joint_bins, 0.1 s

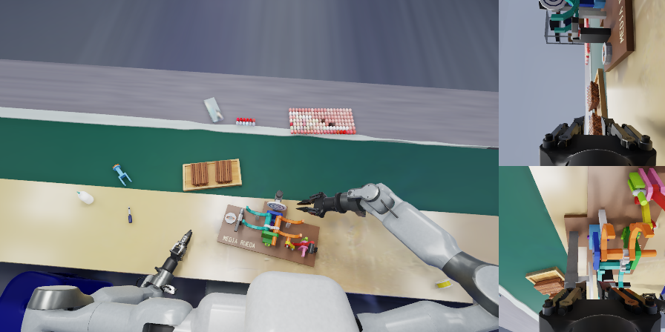R joints 72 25 -121 107 -112 10 42, 427 -139 211, 12 69 -72, -99 17 0, 19. L joints 52 -8 59 -109 23 23 -66, 320 295 71, 92 -37 -11, -11 2 -99, 28. Camera 69 37 1256, 44 2 -90, 8 -100 1

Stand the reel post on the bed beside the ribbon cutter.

128 128 128 128 128 128 128 56 130 122 110 132 110 126 135 83
